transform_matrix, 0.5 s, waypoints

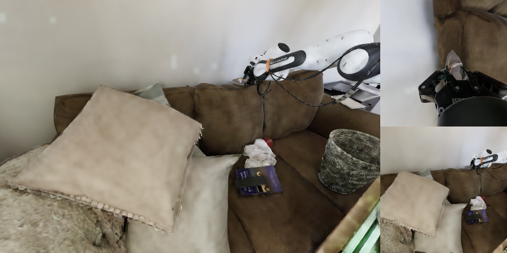R 904 -241 565, 65 -12 -75, -74 13 -66, 38. Camera 149 672 944, 69 -45 -57, -51 -86 6
matrix: -0.181 -0.742 0.646 0.904 -0.983 0.133 -0.123 -0.241 0.005 -0.657 -0.754 0.565; gripper: 0.038

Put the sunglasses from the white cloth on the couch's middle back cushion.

matrix: -0.173 -0.702 0.691 0.917 -0.985 0.127 -0.118 -0.240 -0.005 -0.701 -0.713 0.571; gripper: 0.000
